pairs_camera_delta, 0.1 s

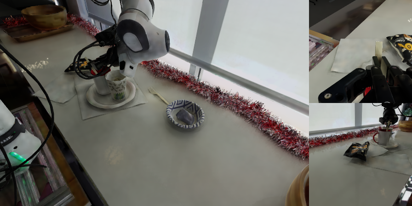R -263 -164 674, -89 11 44, 29 -62 73, 10. Camera 494, 3 -74 -68

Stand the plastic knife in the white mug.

position x=+2 y=+12 z=+15 rotation rx=+1.3 ry=+0.3 rz=-1.0 grip=-10
